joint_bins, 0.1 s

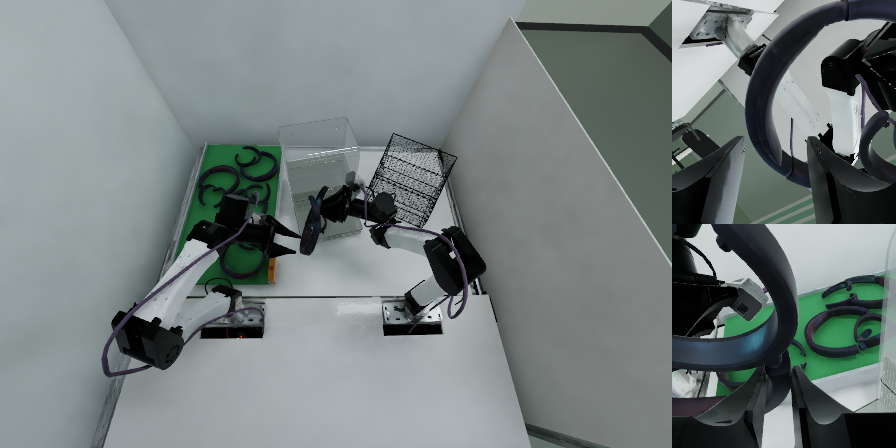R joints 30 87 38 64 -46 23, 264 24 271, 17 97 17, 97 -14 -21, 15. L joints -15 54 48 -47 47 -87, 151 94 255, 14 -83 -54, 72 -30 63, 42. Camera -164 1 964, 47 -4 -88, -2 -100 4

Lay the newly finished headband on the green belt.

128 128 128 128 128 128 0 129 129 128 127 129 129 119
